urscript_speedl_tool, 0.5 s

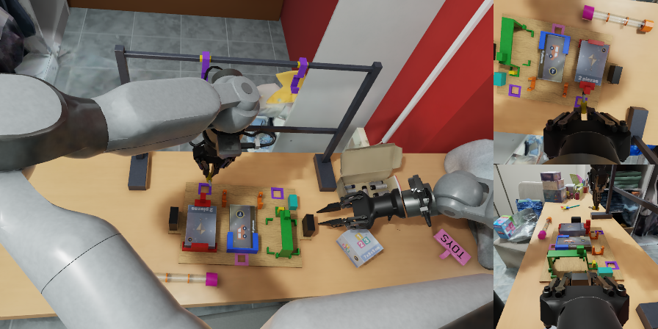R 299 794 390, -85 53 -1, -1 0 100, 32. L 13 751 463, -7 100 6, -98 -6 -20, 12. Camera 873, 11 83 55, 99 -14 0

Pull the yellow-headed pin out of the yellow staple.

speedl(in_tool([0.001, 0.000, 0.000, 0.00, 0.00, 0.00]), a=5) # right
rq_move(167) # right
speedl(in_tool([0.013, 0.071, -0.035, 0.06, 0.11, -0.11]), a=5) # left
rq_move(254) # left
